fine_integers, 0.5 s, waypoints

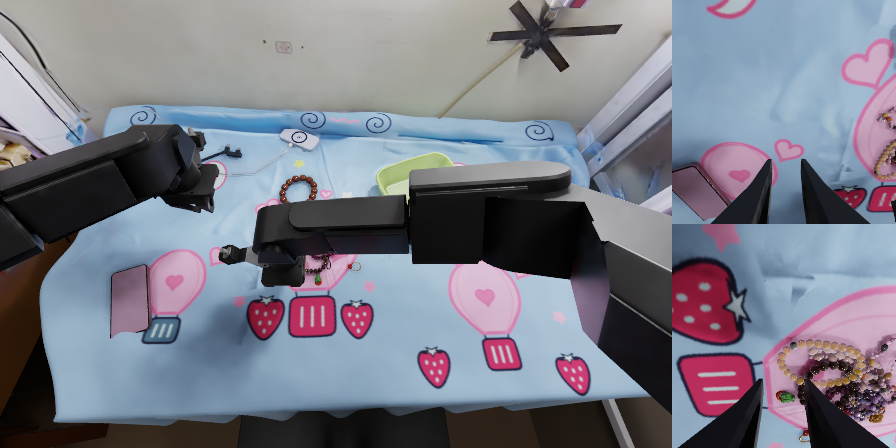R 421 111 48, 1 0 -100, 100 0 1, 31. L 537 282 103, 0 -1 -100, 0 -100 1, 22. Base. Camera 220 25 599, 49 0 -87, 0 -100 0
42063,11108,4799,22243,22137,58,3145,53692,28187,10327,31360,44,67,2194,0,0,0

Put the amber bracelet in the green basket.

41920,11284,3457,22308,22071,79,3080,53636,28198,10246,31381,6,-29,2147,-24,0,0
